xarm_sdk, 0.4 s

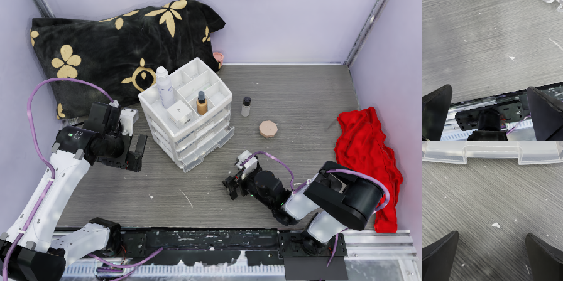R 224 -76 30, 71 60 -36, 65 -76 0, 78. L 200 248 192, 40 -11 -91, -26 -97 0, 87. Camera -174 -10 966, 49 1 -87, -1 -100 -1
right.set_servo_cartesian([224.2, -75.7, 29.8, 179.4, -68.9, 40.9])
right.set_gripper_position(756)
left.set_servo_cartesian([200.3, 247.5, 191.7, -179.9, -24.7, -14.8])
left.set_gripper_position(842)

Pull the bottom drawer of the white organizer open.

right.set_servo_cartesian([266.9, -39.5, 29.6, 179.2, -67.8, 41.6])
right.set_gripper_position(405)
left.set_servo_cartesian([200.2, 247.8, 191.6, -179.9, -24.7, -14.8])
left.set_gripper_position(850)
